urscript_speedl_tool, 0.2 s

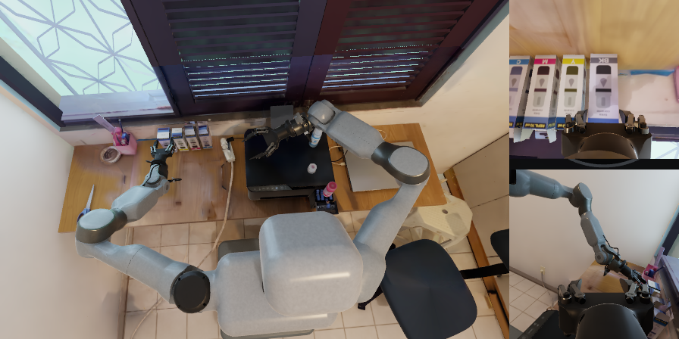R -31 949 481, -88 34 -32, -41 -24 88, 75. L -436 1165 647, -7 34 94, -100 3 -8, 65. Camera 1284, 0 92 39, 100 0 0

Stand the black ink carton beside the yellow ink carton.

speedl(in_tool([0.000, 0.000, 0.000, 0.00, 0.00, 0.00]), a=5) # right
rq_move(37) # right
speedl(in_tool([0.002, 0.001, -0.018, 0.00, 0.00, 0.00]), a=5) # left
rq_move(72) # left
